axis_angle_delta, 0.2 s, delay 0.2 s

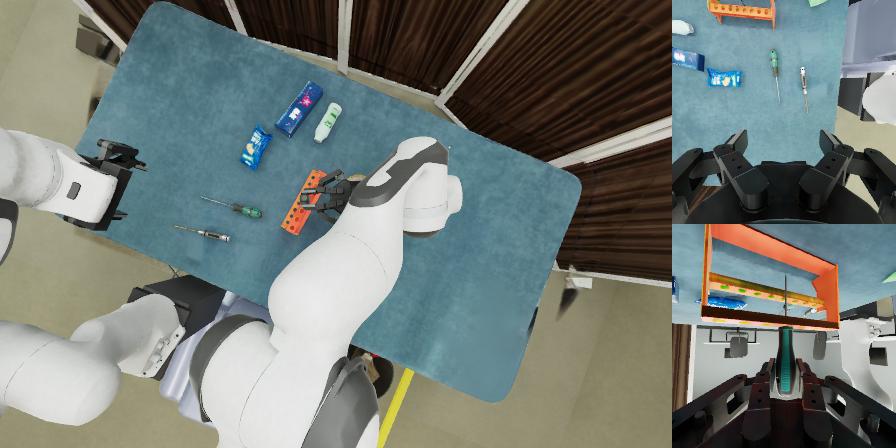R 464 -33 156, -37 88 -29, -93 -38 2, 24. L 337 253 324, 3 1 -100, -100 1 -3, 85. Camera 399 -120 888, 5 1 -100, 39 -92 1

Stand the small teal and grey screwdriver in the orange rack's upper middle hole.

right rotation: -0.59 -0.42 -0.69 0.7; gripper: 4.2
